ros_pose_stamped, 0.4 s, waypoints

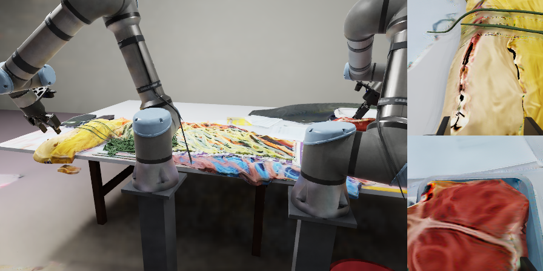R 646 -459 95, 12 46 -88, 96 -28 -1, 72. L 161 806 90, 50 -1 -87, -3 -100 0, 72. Camera -728 -120 425, 92 26 -31, 27 -96 0
right_pose: {position: {x: 0.6462, y: -0.4589, z: 0.0949}, orientation: {x: -0.776, y: -0.581, z: -0.193, w: 0.152}}
right_gripper: {position: 0.0720}
left_pose: {position: {x: 0.1607, y: 0.8058, z: 0.0901}, orientation: {x: 0.966, y: -0.014, z: 0.259, w: 0.002}}
left_gripper: {position: 0.0716}

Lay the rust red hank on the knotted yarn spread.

right_pose: {position: {x: 0.6460, y: -0.4577, z: 0.0907}, orientation: {x: -0.776, y: -0.581, z: -0.191, w: 0.153}}
right_gripper: {position: 0.0207}
left_pose: {position: {x: 0.1604, y: 0.8060, z: 0.0902}, orientation: {x: 0.966, y: -0.014, z: 0.258, w: 0.002}}
left_gripper: {position: 0.0720}
